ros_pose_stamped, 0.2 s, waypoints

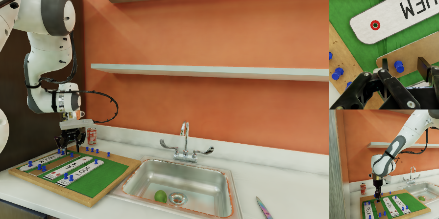R 528 291 168, 0 -2 -100, -88 47 -1, 46. Camera -78 -368 532, 95 28 -16, 29 -96 5
pose: {position: {x: 0.5281, y: 0.2914, z: 0.1682}, orientation: {x: 0.516, y: -0.856, z: 0.007, w: 0.004}}
gripper: {position: 0.0456}

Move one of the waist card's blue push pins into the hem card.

pose: {position: {x: 0.5343, y: 0.2998, z: 0.1575}, orientation: {x: 0.522, y: -0.853, z: 0.000, w: -0.001}}
gripper: {position: 0.0464}
